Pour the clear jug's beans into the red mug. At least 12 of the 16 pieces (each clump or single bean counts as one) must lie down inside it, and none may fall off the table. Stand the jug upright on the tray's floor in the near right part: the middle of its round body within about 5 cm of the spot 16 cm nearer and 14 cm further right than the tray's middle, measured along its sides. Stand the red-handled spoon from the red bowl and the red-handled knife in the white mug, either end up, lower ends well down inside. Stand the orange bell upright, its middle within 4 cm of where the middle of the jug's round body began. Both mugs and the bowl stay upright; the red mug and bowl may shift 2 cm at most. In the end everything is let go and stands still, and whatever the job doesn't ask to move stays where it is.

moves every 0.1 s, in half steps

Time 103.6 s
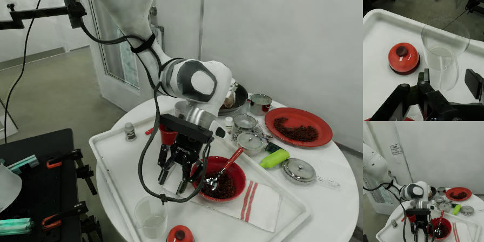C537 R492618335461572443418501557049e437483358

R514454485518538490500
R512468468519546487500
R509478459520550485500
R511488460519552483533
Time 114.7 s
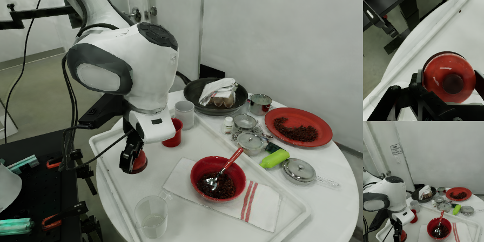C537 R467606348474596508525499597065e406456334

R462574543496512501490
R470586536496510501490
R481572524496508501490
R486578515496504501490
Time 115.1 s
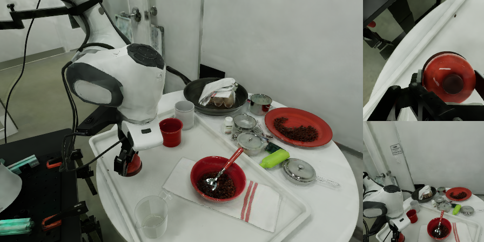C537 R462617353475597508529499596065e412459339

R492582513
R494582513
R500570511497502503490
R505562507
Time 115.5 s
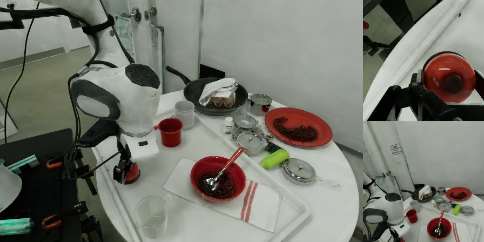C537 R460628354475597507530501595065e420464345

R510554505
R512546504
R512540504
R512534504
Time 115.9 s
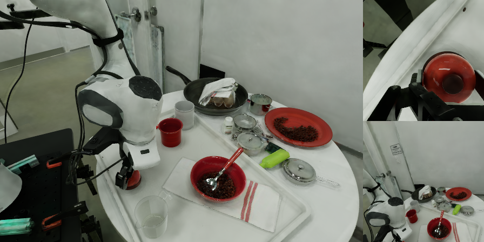C537 R460634354475596507531501595065e426468347

R510526505
R510522505
R508520506
R508522506
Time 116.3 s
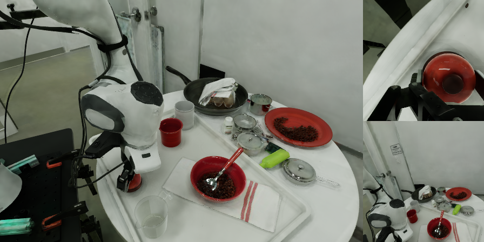C537 R460637354475596507531501595065e429471348

R508520504
R508516504
R508514504
R508508506
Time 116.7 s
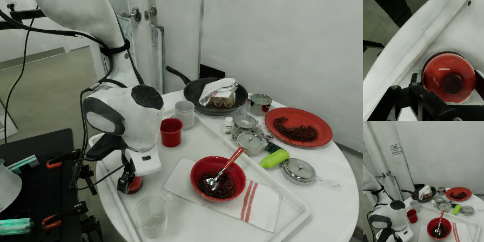C537 R460639354474596507531502595065e430472349

R508506506
R508504506
R508502504
R505502502
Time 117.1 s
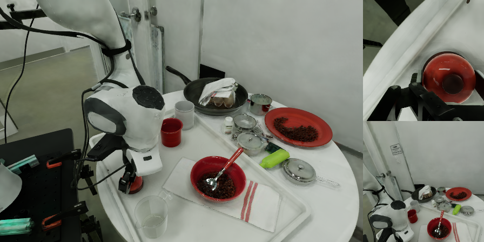C537 R461639355475596507531501595065e431473349

R503502501
hold
hold
hold
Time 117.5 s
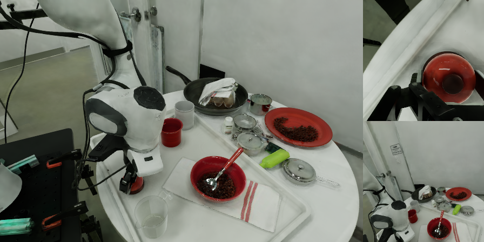C537 R461640355475596507531501595065e431473349

hold
hold
R499498503502500499517
R499498503502500499517
R498498501500500500517
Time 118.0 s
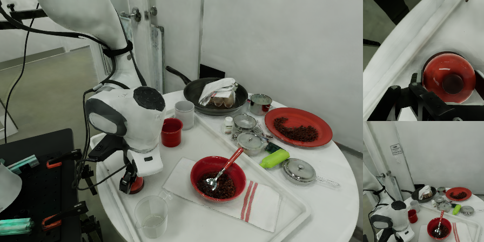C537 R461640355475596508531501595069e431473349

R499498498500500500517
R500498500500500500509
hold
hold
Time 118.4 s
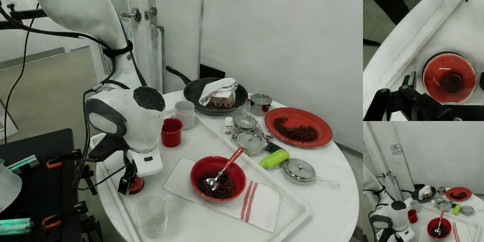C537 R461640355475596508531501595082e431473349

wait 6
R502492499
R502486499
R509466497
R515446495
R535428498498492501500
R554416502498488501500
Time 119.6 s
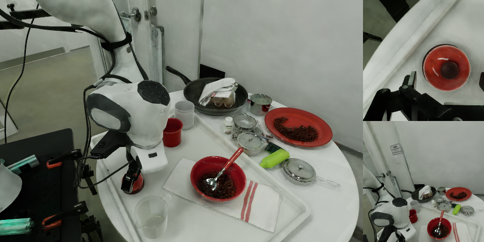C537 R465634354475596508528500596082e428470347

R570426514497480499500
R581442518497476499500
R583460520496474499500
R585474519494472500500
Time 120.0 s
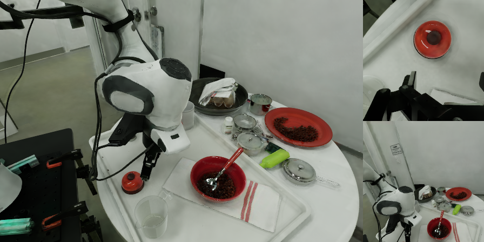C537 R477624357476597506516498599082e424467346

R589482518494470500500
R593490516494468500500
R572502511494474502500
R575504510494474502460
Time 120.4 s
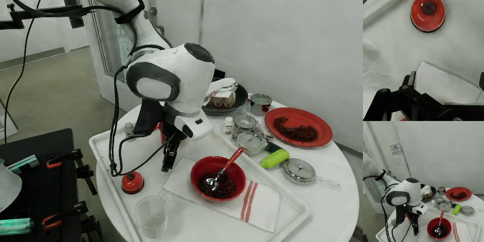C537 R489619360476597503503498600080e426468347

R580504510494470502460
R591500513494466500462
R575504510494472500472
R577504509494472500480
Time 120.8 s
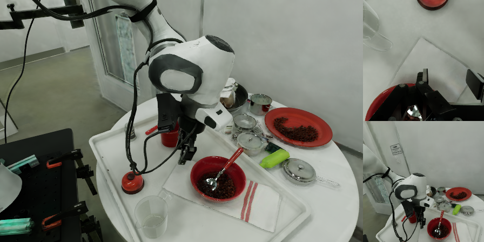C537 R500617362477597499489498599048e430472349

R582502510494470502489
R593500512496468501500
R579502508496474501500
R582504510496472501500
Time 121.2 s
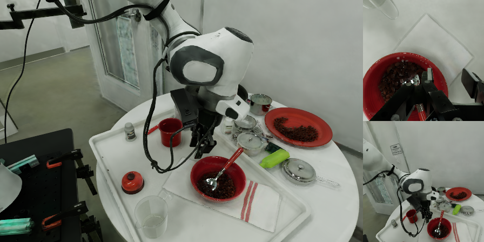C537 R512614364478598497476498597041e434476350

R585504513496470501500
R593502518496466499500
R578506517496472499500
R581508518496472501500
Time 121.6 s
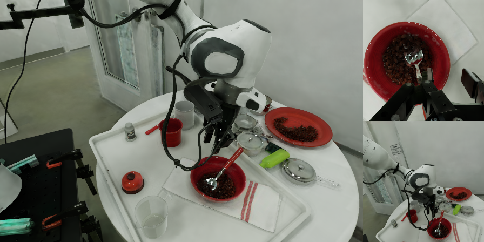C537 R523611366480598494462498593041e439481351

R582506518496470501500
R589504518496470501500
R578508517496474501500
R569510516496476501500
